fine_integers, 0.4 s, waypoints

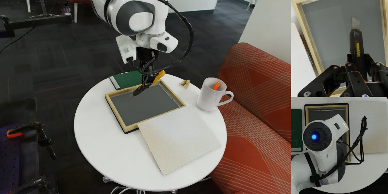R 598 97 116, 1 1 -100, 18 98 1, 25. Camera 326 -390 551, 37 64 -67, 90 -43 9
59785,9731,11641,2846,31238,147,2510

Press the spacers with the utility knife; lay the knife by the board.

64966,14502,11955,-5402,30951,-16,50
